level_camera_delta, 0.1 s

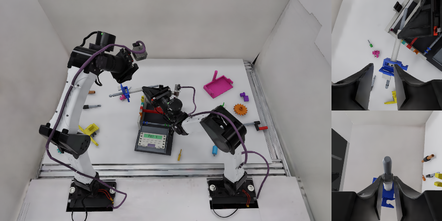R -93 736 570, -56 -12 82, -4 99 11, 16. L -153 609 552, 48 72 51, 47 28 -84, 35. Camera 946, 0 85 53, 100 0 0

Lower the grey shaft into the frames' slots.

R500500500500500500484 L496523503494529501499
